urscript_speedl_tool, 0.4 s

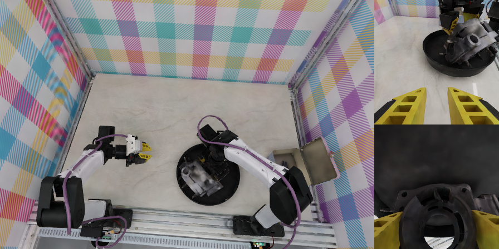R 109 899 289, -9 99 -5, 63 2 -78, 74. L -145 868 341, 93 35 11, 12 -1 -99, 23. Camera 1000, 1 88 48, 100 -1 0

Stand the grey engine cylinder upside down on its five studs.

speedl(in_tool([0.001, -0.004, -0.005, 0.02, 0.00, -0.02]), a=5) # right
rq_move(105) # right
speedl(in_tool([0.000, 0.000, 0.000, 0.00, 0.00, 0.00]), a=5) # left
rq_move(189) # left
